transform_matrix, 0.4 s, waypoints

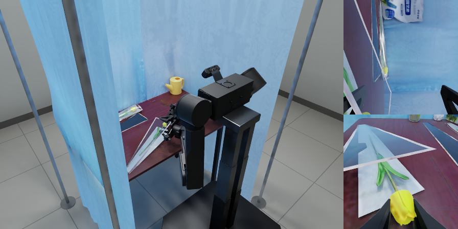R 440 9 37, 5 93 -37, 100 -4 3, 29. L 367 110 114, 92 40 2, -2 -1 100, 99. Camera -641 853 1045, 64 -52 -56, -63 -77 0
right matrix: -0.015 0.999 0.047 0.440 0.373 -0.038 0.927 0.009 0.928 0.032 -0.372 0.037; gripper: 0.029
left matrix: -0.395 -0.019 0.918 0.367 0.919 -0.008 0.395 0.110 0.000 1.000 0.020 0.114; gripper: 0.099

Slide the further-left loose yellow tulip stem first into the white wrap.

right matrix: -0.021 0.999 0.037 0.425 0.370 -0.026 0.929 0.035 0.929 0.033 -0.369 0.035; gripper: 0.025
left matrix: -0.390 -0.020 0.921 0.367 0.921 -0.010 0.390 0.110 0.001 1.000 0.022 0.116
